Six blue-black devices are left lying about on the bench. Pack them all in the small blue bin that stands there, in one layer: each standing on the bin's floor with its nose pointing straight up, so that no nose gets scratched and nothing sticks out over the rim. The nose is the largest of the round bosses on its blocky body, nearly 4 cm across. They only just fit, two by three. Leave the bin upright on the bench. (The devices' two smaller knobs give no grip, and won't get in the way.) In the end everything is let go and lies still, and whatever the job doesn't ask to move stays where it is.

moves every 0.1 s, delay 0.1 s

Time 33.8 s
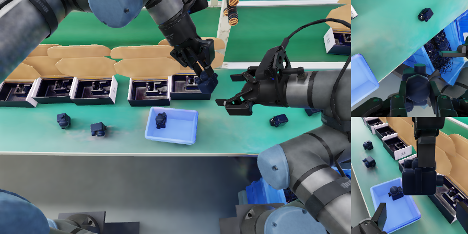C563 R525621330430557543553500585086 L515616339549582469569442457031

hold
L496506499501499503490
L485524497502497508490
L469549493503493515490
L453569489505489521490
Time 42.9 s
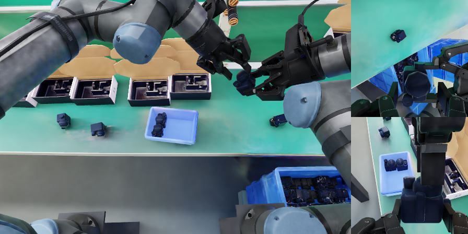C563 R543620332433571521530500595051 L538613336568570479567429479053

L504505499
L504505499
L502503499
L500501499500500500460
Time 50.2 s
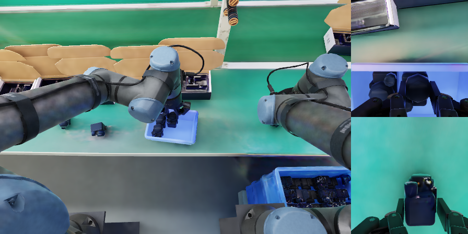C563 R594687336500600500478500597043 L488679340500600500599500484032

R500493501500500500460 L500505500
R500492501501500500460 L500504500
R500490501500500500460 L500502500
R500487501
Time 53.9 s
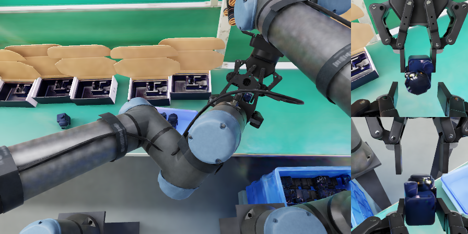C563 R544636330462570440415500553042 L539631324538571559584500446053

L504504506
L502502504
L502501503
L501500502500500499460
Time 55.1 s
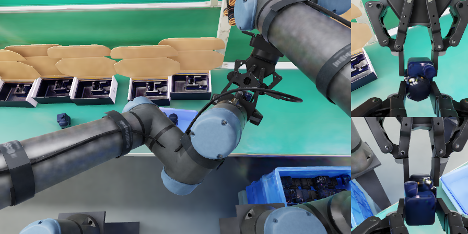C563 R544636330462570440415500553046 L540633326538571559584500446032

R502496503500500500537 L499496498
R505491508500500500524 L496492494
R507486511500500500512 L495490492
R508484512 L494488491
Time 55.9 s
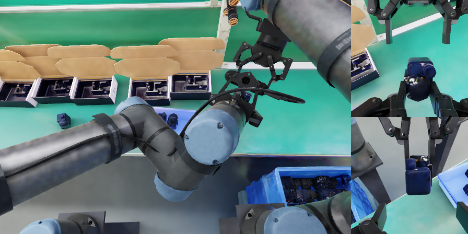C563 R547629336462570440415500553086 L538628323538571559584500446032

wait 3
L496504502498499501490
L486515507494497504490
L469529514488494507490
L453540518483491510490
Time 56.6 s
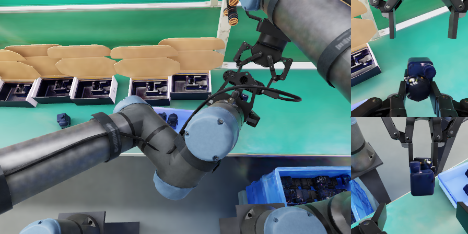C563 R547629336462570440415500553086 L535632324535575557585500448032

L439548517478488511490
L431552510475485512490
L426550502472484511490
L427544493472484509490
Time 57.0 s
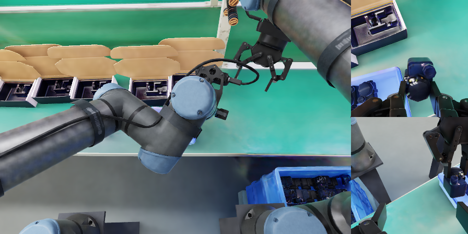C563 R547629336462570440415500553086 L513649329515592537592500462032

L432536487473484507490
L443527483477485505490
L457518484481488504490
L473510489488493502490
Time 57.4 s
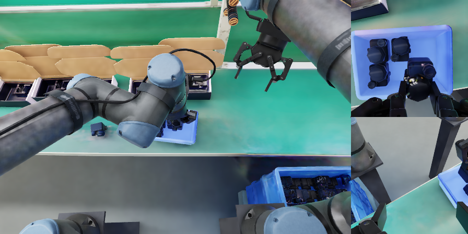C563 R547629336462570440415500553086 L490662324501600507598500480032

L488504495495497501490
L498500500
hold
hold
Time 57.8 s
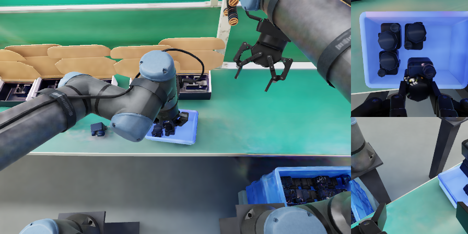C563 R547629336462570440415500553086 L485664322500600500599500485032

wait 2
L500504500
L500508500
L500513499
L500514500
L500514499
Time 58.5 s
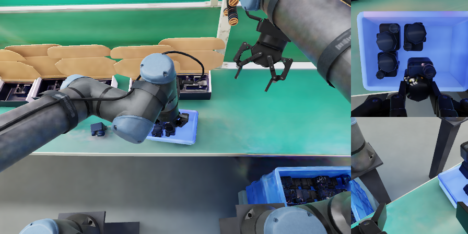C563 R547629335462570440415500553086 L485666322500600501599500485032

L500514499
L499514499
L500514500
L500514500
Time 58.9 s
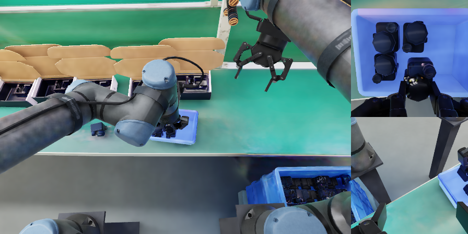C563 R547629335462570440415500553086 L485671322500600501599500485032

L500514500
L499514500
L499514500
L499514500
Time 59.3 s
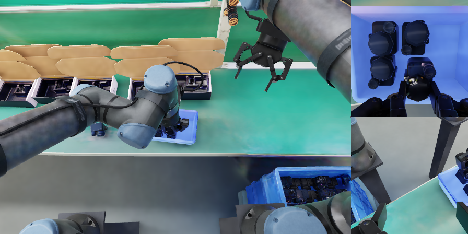C563 R547629335462570440415500553086 L486675323500600501599500485032

L499514500
L500512501
L500510501
L499507500
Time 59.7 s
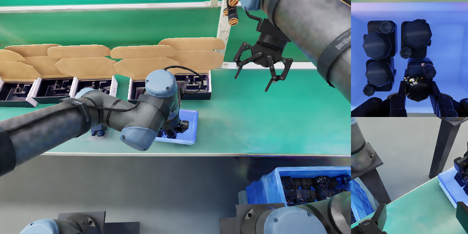C563 R547629335462570440415500553086 L486680323500600501599500484032

L499504499
L499502499
hold
L499501500499500500514
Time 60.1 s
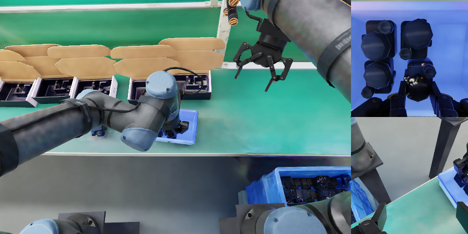C563 R547629335462570440415500553086 L486681323500600501599500484032

L500500500499500500508
L500496500499500500508
L501492500
L500481500500497500500
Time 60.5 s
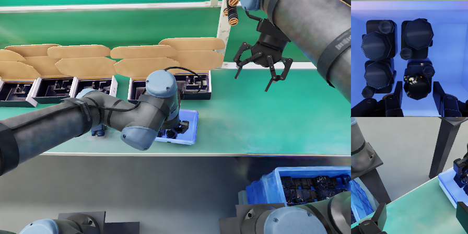C563 R547629335462570440415500553086 L485681323500600499599500484040

L500473500501495500500
L494463502501489500500
L487460502500485500500
L475460504500481500537
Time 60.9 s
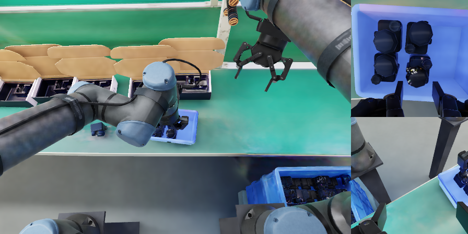C563 R547629335462570440415500553086 L484671323500600500600500493040

L468462505500481500537
L469470505500484500536
L475476504500487500523
L487488502500493500510
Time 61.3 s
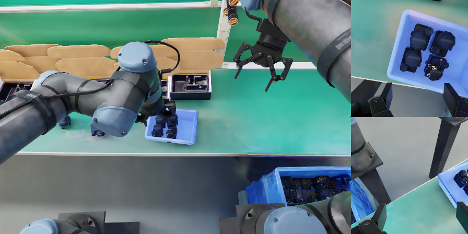C563 R547629335462570440415500553086 L474659324500600499599500515072

L495494501501497500500
hold
hold
hold
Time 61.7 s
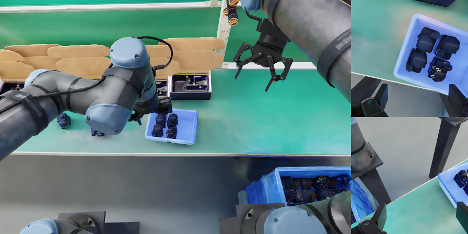C563 R547629335462570440415500553086 L472656325500600500598500519077

hold
L493503503
L474510512
L448520523500499500500
L423530529
L406536526
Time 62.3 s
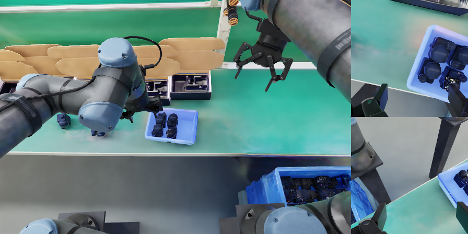C563 R547629335462570440415500553086 L460661330500600500598500520077

L398538518499499500500
L400536507
L411532498
L429526493500499499500
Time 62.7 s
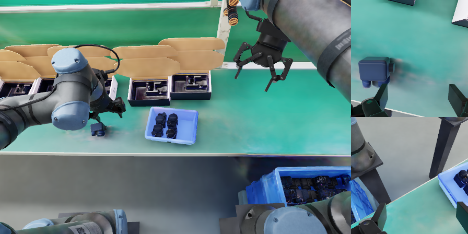C563 R547629335462570440415500553086 L425674336500600500598500521077

L455516493
L480508496
L495502499
hold
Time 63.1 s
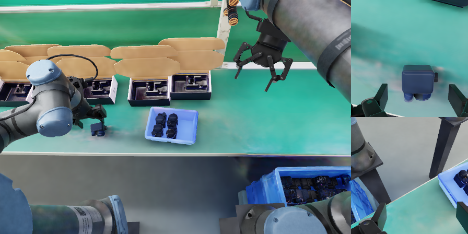C563 R547629335462570440415500553086 L410679334500600500598500522077

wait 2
L501505500
L501509500
L501513500
L501513500
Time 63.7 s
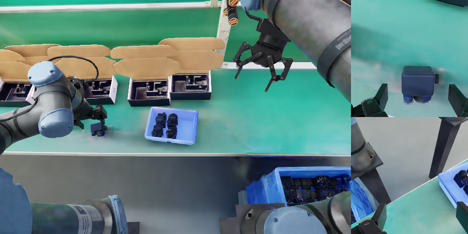C563 R547629335462570440415500553086 L410681334500600500598500522077

L502513499
L502513499
L501513499
L500513500
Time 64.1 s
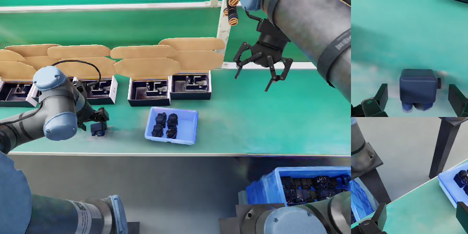C563 R547629335462570440415500553086 L410686334500600500598500522077

L500511500
L500509500
L501506500
L501504499
